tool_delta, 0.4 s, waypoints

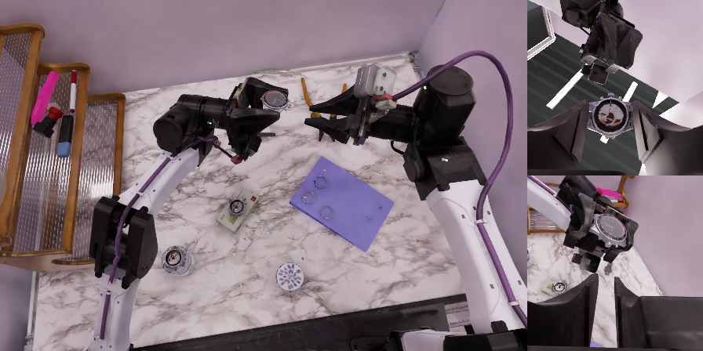R 80 519 333, -96 6 27, 24 -27 93, 18. L 16 516 345, 95 -16 -26, 29 22 93, 50. Camera 891, -1 92 39, 100 1 0

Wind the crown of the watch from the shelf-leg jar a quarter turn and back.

R528514513497507493501 L492509491499496520458
